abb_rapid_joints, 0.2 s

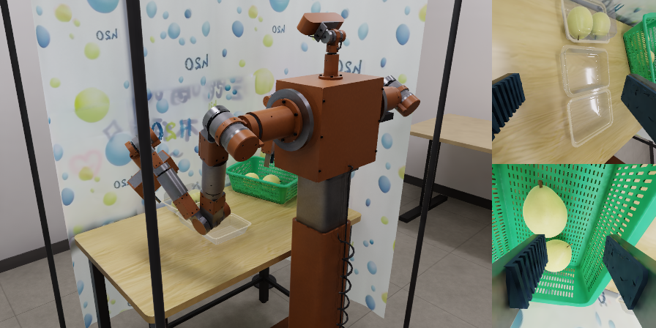R joints -59 115 -98 101 -21 -124 -23, 516 -246 167, 16 5 -99, -47 88 -3, 45. L joints -113 -101 77 -124 -28 124 -10, 472 291 194, 35 -56 -75, -11 -82 56, 80. Camera -779 960 802, 72 -60 -34, -64 -77 0
T_ROB_R: MoveAbsJ [-59.5,115.1,-97.7,100.5,-21.0,-124.0,-22.7], vmax, fine, tool0;
T_ROB_R: g_MoveTo 45.5;
T_ROB_L: MoveAbsJ [-112.7,-100.8,77.4,-124.4,-28.3,124.1,-10.3], vmax, fine, tool0;
T_ROB_L: g_MoveTo 80.3;

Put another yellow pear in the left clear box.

T_ROB_R: MoveAbsJ [-58.9,114.2,-95.0,100.3,-23.4,-123.0,-14.1], vmax, fine, tool0;
T_ROB_R: g_MoveTo 86.4;
T_ROB_L: g_MoveTo 79.6;
